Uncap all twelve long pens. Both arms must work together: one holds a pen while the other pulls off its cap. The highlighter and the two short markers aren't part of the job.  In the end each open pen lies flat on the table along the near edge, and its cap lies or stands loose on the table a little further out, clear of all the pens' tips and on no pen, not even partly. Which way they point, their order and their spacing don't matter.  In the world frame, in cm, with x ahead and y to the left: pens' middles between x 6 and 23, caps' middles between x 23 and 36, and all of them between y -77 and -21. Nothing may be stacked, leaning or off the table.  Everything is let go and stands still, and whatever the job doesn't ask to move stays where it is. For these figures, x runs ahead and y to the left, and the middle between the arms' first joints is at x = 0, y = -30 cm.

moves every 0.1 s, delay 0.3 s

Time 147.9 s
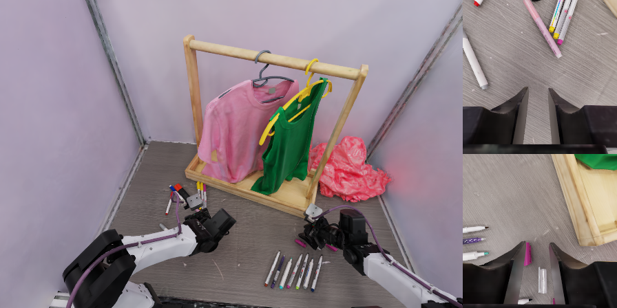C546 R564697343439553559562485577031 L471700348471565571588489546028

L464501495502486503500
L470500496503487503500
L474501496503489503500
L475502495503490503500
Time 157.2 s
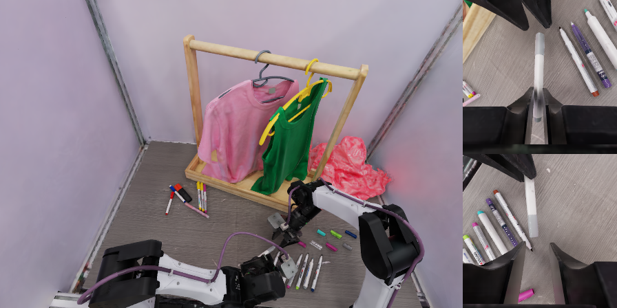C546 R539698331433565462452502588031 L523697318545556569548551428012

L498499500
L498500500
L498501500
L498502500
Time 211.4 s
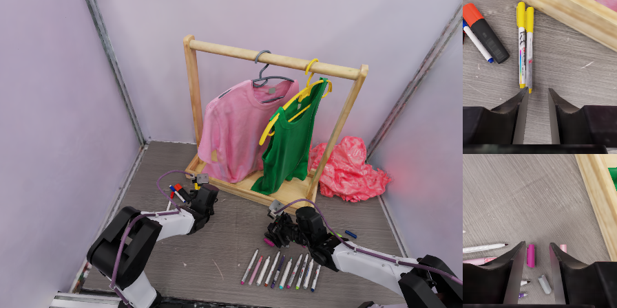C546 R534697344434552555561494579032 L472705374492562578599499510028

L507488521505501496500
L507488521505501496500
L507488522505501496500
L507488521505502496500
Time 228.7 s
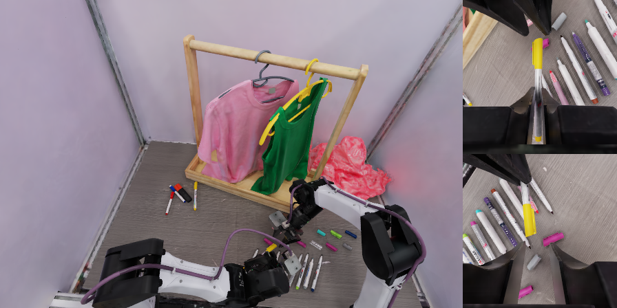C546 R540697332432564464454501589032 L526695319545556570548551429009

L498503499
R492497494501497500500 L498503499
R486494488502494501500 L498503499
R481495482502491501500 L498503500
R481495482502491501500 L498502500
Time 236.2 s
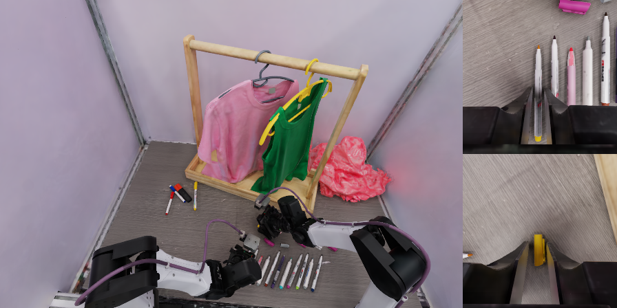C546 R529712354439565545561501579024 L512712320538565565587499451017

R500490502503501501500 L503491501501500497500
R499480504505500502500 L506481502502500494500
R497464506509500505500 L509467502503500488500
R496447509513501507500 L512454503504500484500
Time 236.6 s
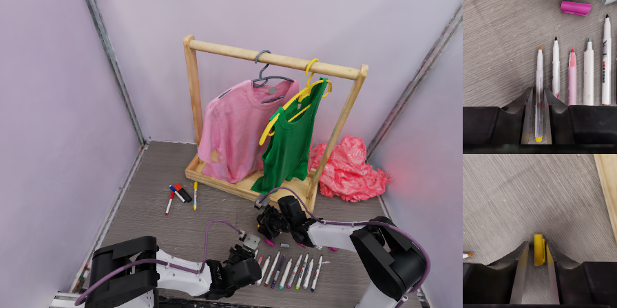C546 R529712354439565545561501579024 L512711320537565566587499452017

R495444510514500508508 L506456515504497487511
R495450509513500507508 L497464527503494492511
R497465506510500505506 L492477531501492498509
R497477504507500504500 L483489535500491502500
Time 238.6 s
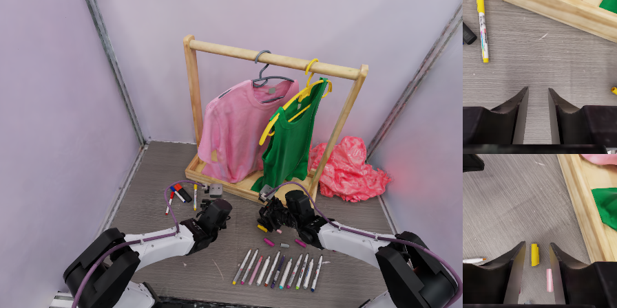C546 R528695356435553554561494579032 L487696359509558581600493494028

R500503500 L483504526500498500500
R500503500 L479505529500497500500
R500503500 L481504525501498499500
R500503500 L486506521501500499500
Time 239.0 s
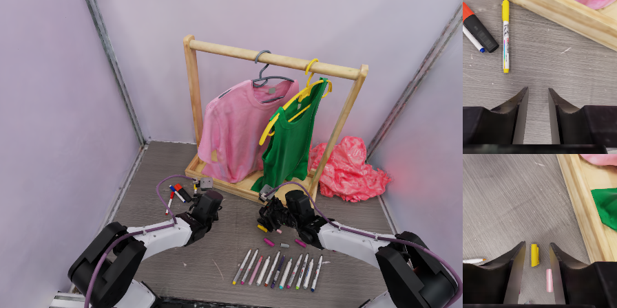C546 R528695356435553554561494579032 L478698367500559581600495504028

L493507518501502499500
L495508518500503500500
L495508517500503500500
L498504515501503499500
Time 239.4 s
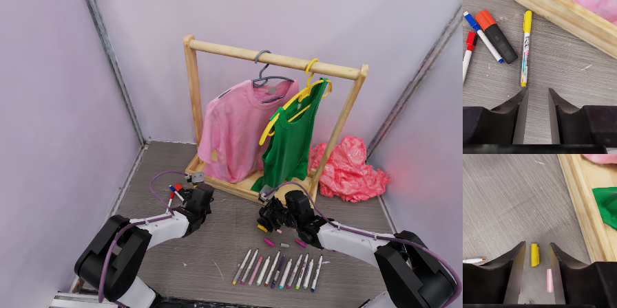C546 R528695356435553554561495579032 L470700373492559580599496513028

L500503513501504499500
L502502512501504499500
L502503512501504499500
L501503511501503499500
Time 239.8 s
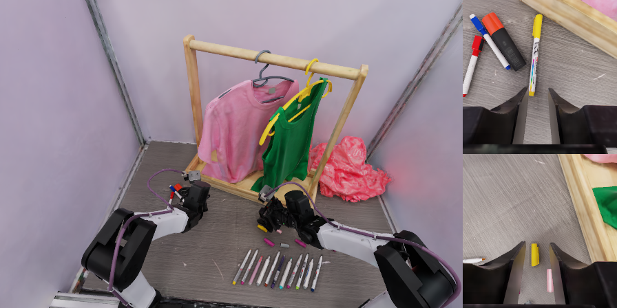C546 R528696356435554554561495579032 L466703377489560579599498516028

L500504511501503499500
L502502509501504499500
L504500508501504499500
L506499507501505498500
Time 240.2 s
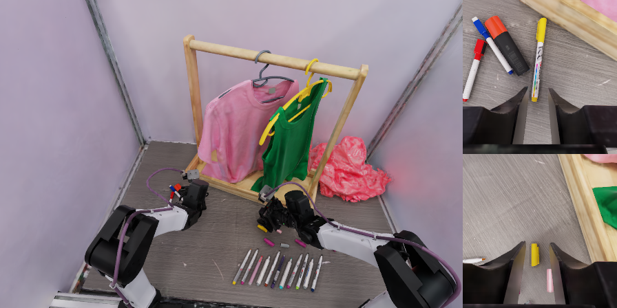C546 R528696356435554554561495579032 L464704379488561579599498517028

L507499506501505498500
L507500505501505498500
L506501504501505499500
L506501504501504499500
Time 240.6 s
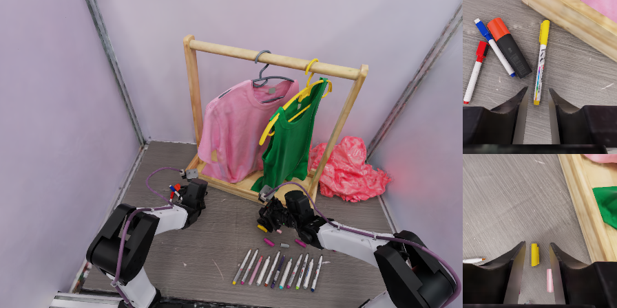C546 R528696356435554554561495579032 L463704380487561578598498518028

L504500503501503499500
L502500501
hold
hold
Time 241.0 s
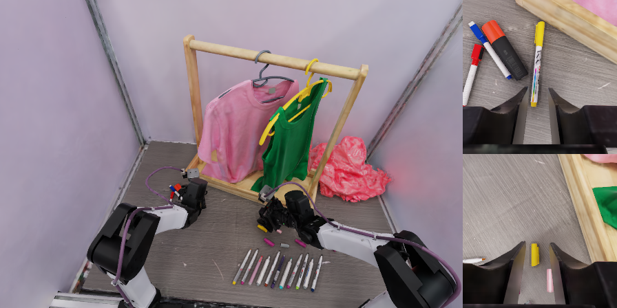C546 R528696356435554554561495579032 L464705381490560579599497514028

hold
L499501498
L499501498
L499501498
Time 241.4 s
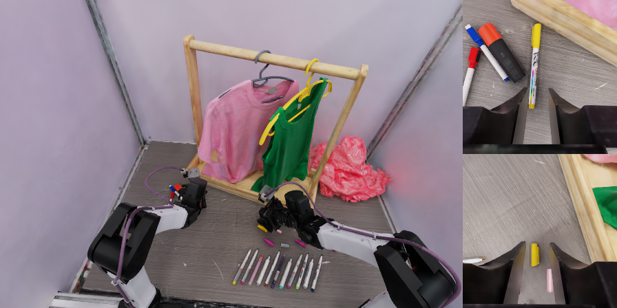C546 R528696356435554554561495579032 L465704381492560580599496513028

L499501498
L499501498
L499501498
L496510496496504507490
L494519494493508513490
L493525492492508514493
L494529491491506511500
L495523493493503507500
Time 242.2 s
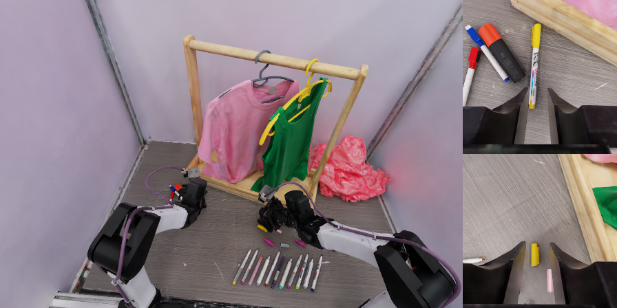C546 R528696356435554554561495579032 L465704381492560580599498512022

L496517494494502505500
L497511495496501503500
L498508496497501503500
L498508496497500502500
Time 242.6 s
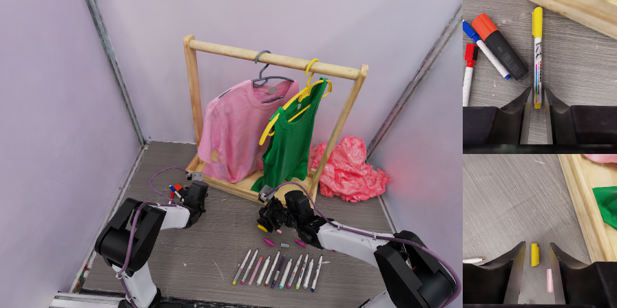C546 R528696356435554554561495579032 L463711380490564576600508506018

L498508496497500502500
L498508496497500502500
L498508496497500502500
L498508496497500502482
L498507496497500502482
L498507496497500502489
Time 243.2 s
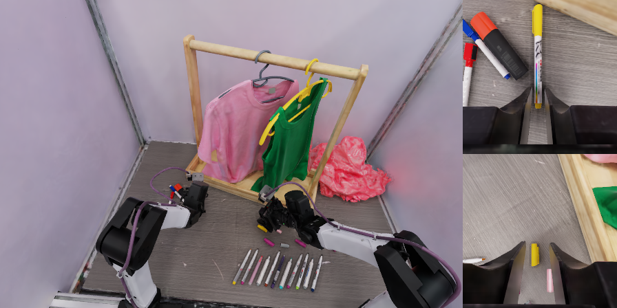C546 R528696356435554554561495579032 L463711380490565576599508506018

L498507495497500502491
L497507495497500502491
L497507494497500502491
L497492493501500500491
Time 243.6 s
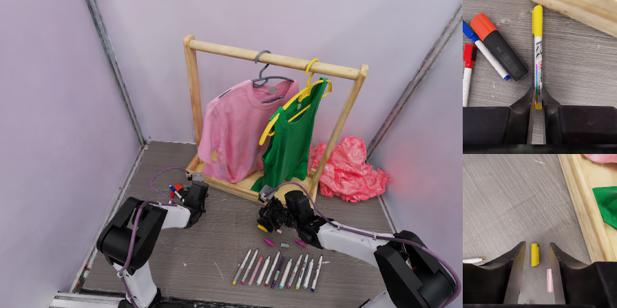C546 R528696356435554554561495579032 L463711380490564576599508506009

L497477492505501498491
L497472491506500498491
L496458489510501496491
L500445492515501493491
L500449495515500493491
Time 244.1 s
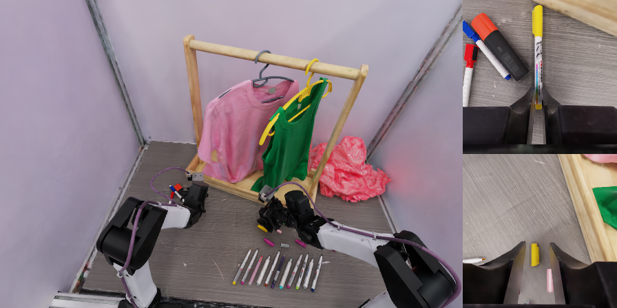C546 R528696356435554554561495579032 L463711379490565576599509506009

R504499496499494500500 L512459488512505497491
R507498492499489499500 L523473480507509501491
R508497487498484499500 L529484471503512504491
R510497483497481498500 L534486469502514506491
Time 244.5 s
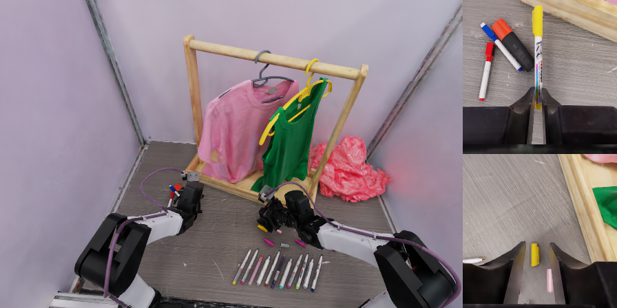C546 R528696356435554554561495579032 L461701376492559581600506506009

R508495480497478499500 L533484472503514506491
R506492479498476499500 L532484474504513506491
R505491478498475500500 L533486474504514506491
R505491476498475500500 L532486474504514506491
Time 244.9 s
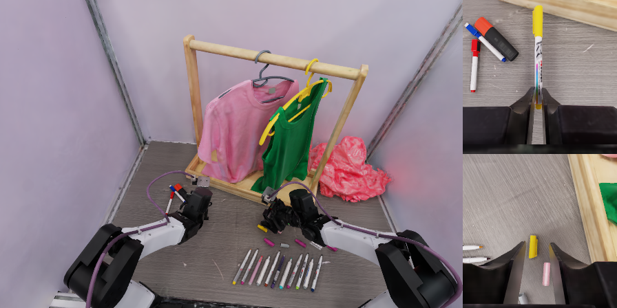C546 R531697355431556546553496585032 L471699367500559581599511492009

R505493475498475500500 L531486475505513505491
R506495473497475500500 L532485475505513505491
R506497471496475499500 L532483475506514504491
R506499471495476499500 L531482476506513504491
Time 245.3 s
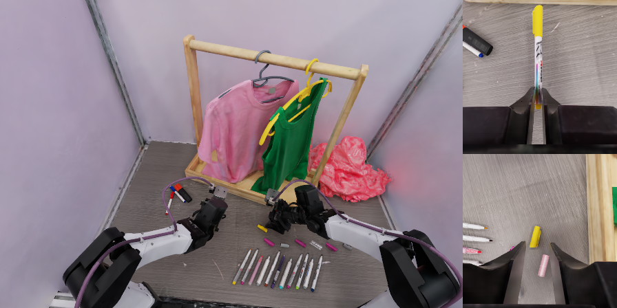C546 R534697352425558532536496593032 L482699358509561578595519474009

R506502470494475499500 L532481476507514503491
R507504468493475499500 L533480475508514503491
R507503468493476500500 L534479476508513502491
R506502466493476500500 L534479474508513501491
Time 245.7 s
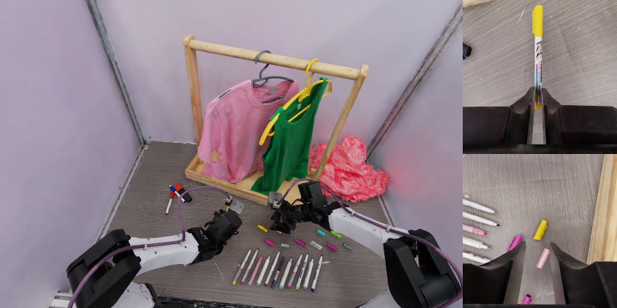C546 R537695348422560518517494598032 L492700348516563576586528458009

R505500465493476500500 L534480474508513501491
R504499466493477500500 L532481474508513501491
R504499466493477501500 L531483472508513501491
R503498465492478501500 L530483471508513501491
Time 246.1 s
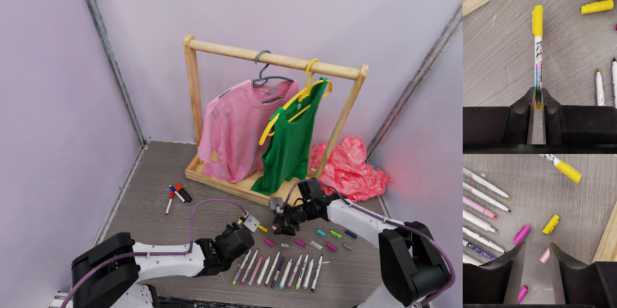C546 R539697344423564501497495600032 L500700337525563574575536444009

R503497466492479501500 L528482472507512500491
R501495470492484502500 L523482482506508498491
R499494472492487502500 L519481486506506497491
R498494474492489502500 L517482488506504496491
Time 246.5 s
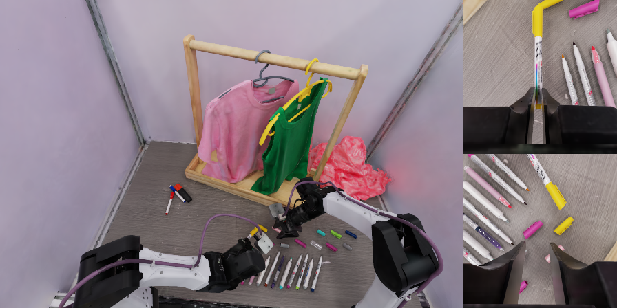C546 R540698340426566486477495597032 L508700326532563571561543434009

R498494476492490502500 L517482486506505496491
R497495478492490501500 L518482487505505495491
R496495478492491501500 L516482491504503495491
R496495479492492501500 L515482494504502494491
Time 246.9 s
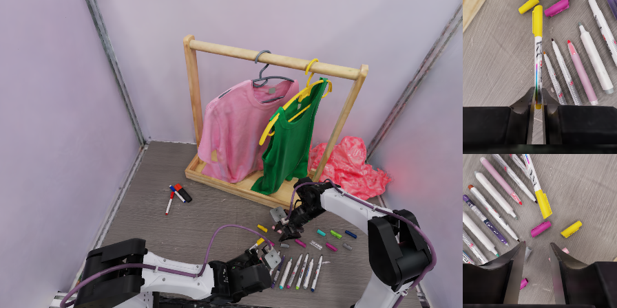C546 R541698338429567477466495594032 L511700320536562569552548430009

R497495479492494500500 L515482494504502494491
R498495479492494500500 L514483494504502494491
R499495480493494500500 L514483493503502494491
R499496481493495500500 L514483494503501494491
